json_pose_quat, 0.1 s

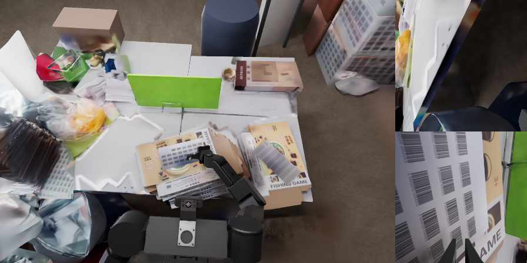R 529 -24 141, 68 33 -66, 67 8 73, 7. L 103 361 52, 89 18 -41, -31 -42 -85, 98. Camera -101 -35 1410, 51 2 -86, 5 -100 1
{"right": {"position": [0.529, -0.024, 0.141], "rotation": [0.178, 0.565, 0.714, 0.374], "gripper": 0.007}, "left": {"position": [0.103, 0.361, 0.052], "rotation": [0.351, -0.734, 0.409, -0.412], "gripper": 0.098}}

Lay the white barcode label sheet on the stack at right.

{"right": {"position": [0.538, 0.013, 0.136], "rotation": [0.163, 0.545, 0.730, 0.380], "gripper": 0.006}, "left": {"position": [0.101, 0.361, 0.052], "rotation": [0.349, -0.736, 0.413, -0.408], "gripper": 0.100}}
